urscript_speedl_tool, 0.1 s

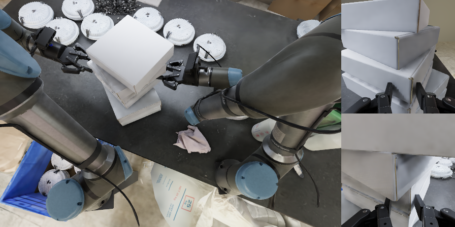R -23 576 379, -93 26 26, 27 0 96, 43. L -304 569 399, 93 27 -25, -26 1 -96, 42. Camera 765, 4 95 32, 100 -4 0

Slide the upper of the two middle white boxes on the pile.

speedl(in_tool([-0.024, -0.004, -0.003, 0.00, 0.00, 0.00]), a=5) # right
rq_move(27) # right
speedl(in_tool([-0.015, -0.001, 0.004, 0.00, 0.00, 0.00]), a=5) # left
rq_move(127) # left
